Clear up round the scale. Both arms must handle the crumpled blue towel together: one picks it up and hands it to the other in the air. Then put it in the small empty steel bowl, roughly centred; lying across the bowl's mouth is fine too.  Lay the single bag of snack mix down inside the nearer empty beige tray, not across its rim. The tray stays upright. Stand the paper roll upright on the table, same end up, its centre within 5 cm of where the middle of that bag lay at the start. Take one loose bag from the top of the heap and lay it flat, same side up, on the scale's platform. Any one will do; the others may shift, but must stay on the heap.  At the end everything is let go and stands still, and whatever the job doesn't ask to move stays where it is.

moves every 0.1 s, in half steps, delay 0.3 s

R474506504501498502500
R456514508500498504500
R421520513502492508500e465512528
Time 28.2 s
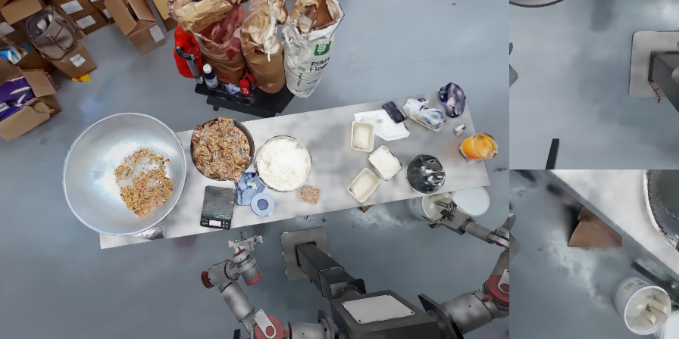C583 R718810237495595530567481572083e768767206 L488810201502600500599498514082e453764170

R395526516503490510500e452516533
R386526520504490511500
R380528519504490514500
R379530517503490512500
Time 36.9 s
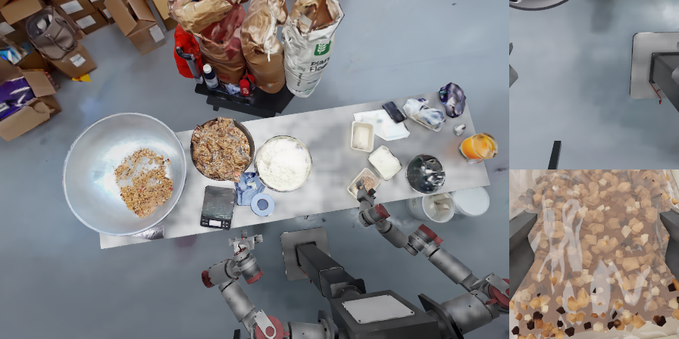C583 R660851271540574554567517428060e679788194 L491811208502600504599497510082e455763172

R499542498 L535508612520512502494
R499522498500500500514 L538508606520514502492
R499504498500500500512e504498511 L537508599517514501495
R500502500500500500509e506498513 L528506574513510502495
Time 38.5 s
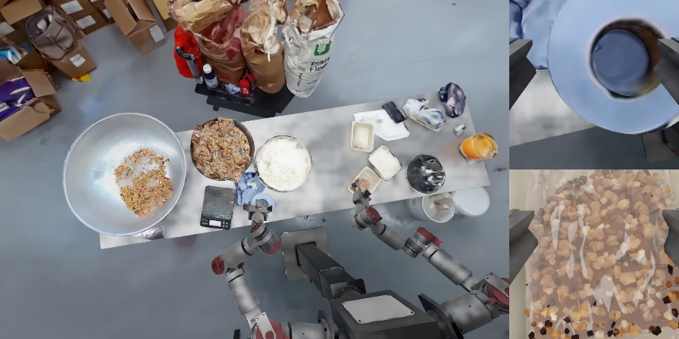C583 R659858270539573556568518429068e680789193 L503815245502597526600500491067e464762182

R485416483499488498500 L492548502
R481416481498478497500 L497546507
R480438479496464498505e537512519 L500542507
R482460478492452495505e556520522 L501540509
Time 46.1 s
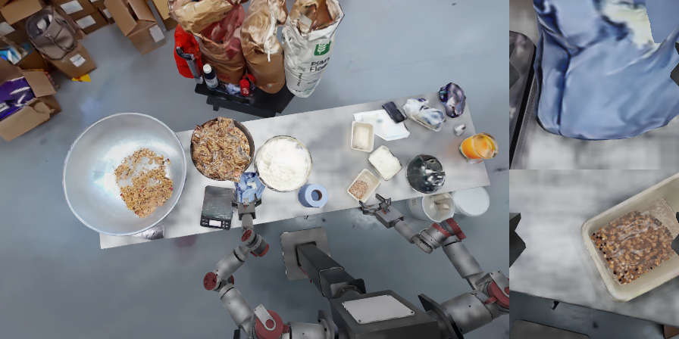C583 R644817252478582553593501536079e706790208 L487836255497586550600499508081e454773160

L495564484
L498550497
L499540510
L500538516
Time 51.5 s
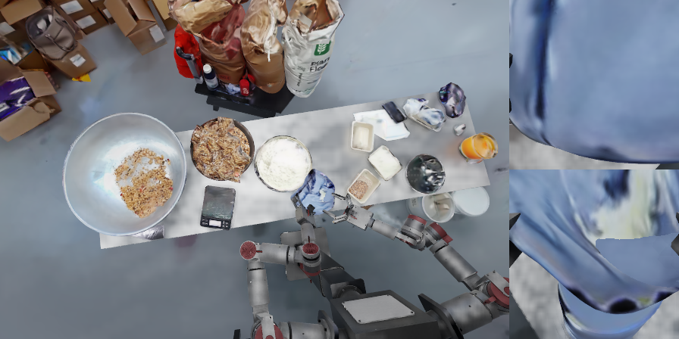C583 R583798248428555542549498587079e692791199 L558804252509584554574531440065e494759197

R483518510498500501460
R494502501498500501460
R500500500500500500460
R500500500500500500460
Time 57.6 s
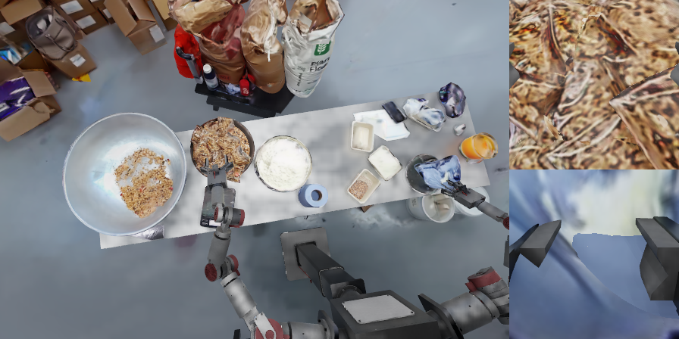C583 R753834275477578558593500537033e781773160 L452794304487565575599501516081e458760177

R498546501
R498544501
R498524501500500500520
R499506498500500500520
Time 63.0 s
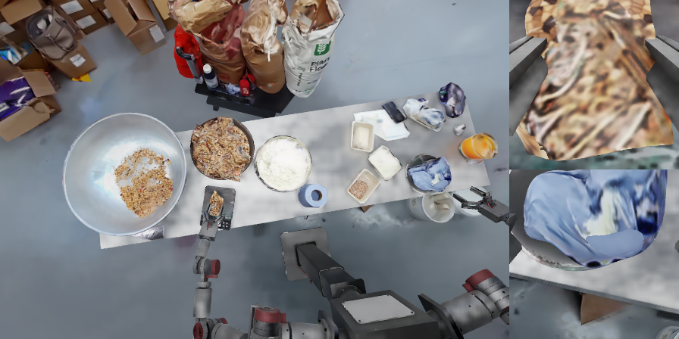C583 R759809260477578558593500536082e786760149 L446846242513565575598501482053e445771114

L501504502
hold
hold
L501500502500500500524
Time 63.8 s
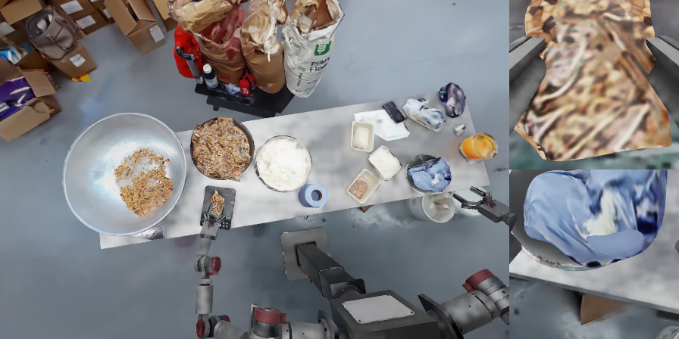C583 R759809260477578558593500536082e786760149 L446851242514565575598500482071e446774115

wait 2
L498478492
L498456485
L493428469
L491408459
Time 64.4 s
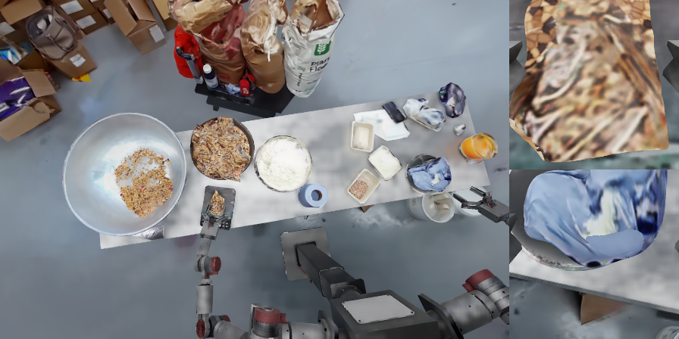C583 R759809260477578558593500536082e786760149 L447848242514564575598498483075e445771113

L490406452
L492408451
L492432460
L497456472
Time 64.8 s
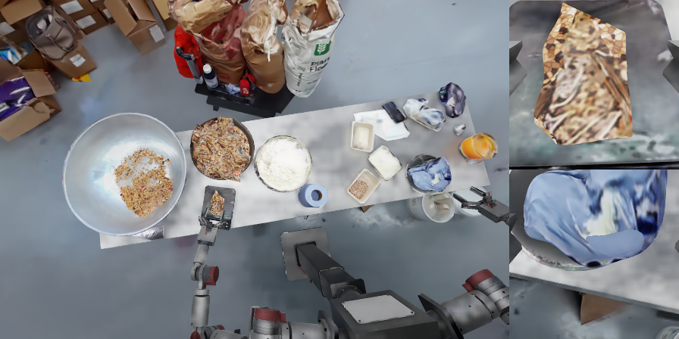C583 R759809260477578558593500536082e786760149 L445831235514564576598499483075e442763106

L498478485
L497496495
hold
hold
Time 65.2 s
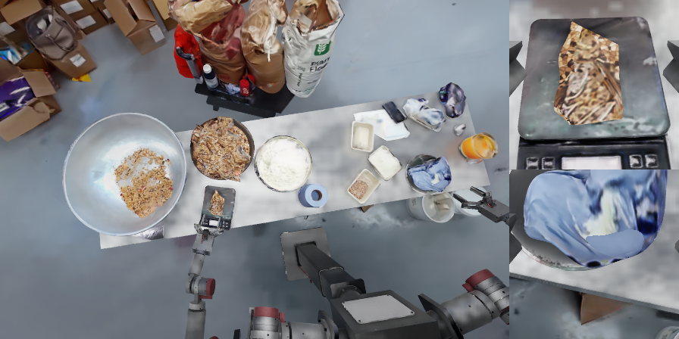C583 R759809260477578558593500536082e786760149 L444819230513564576598500483075e441755100

hold
hold
hold
hold
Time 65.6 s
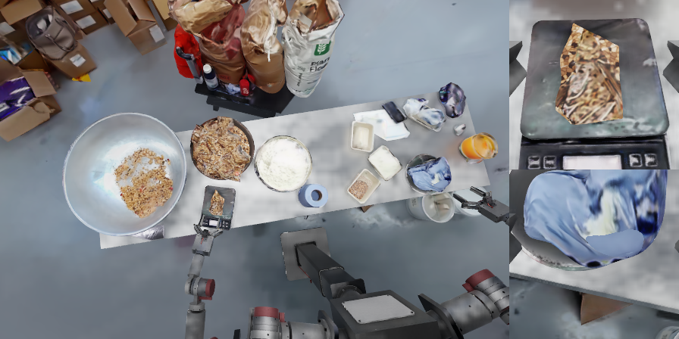C583 R759809260477578558593500536082e786760149 L444819230514564575598500483075e441754099

hold
hold
hold
hold
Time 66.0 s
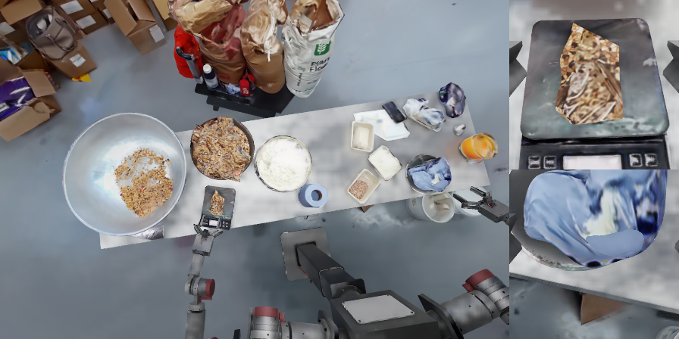C583 R759809260477578558593500536082e786760149 L444819230514564575598500483075e441754099

hold
hold
hold
hold
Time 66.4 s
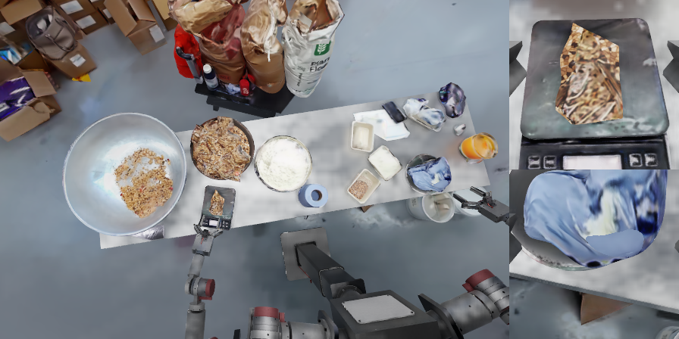C583 R759809260477578558593500536082e786760149 L444819230514564575598500483075e441754099

done
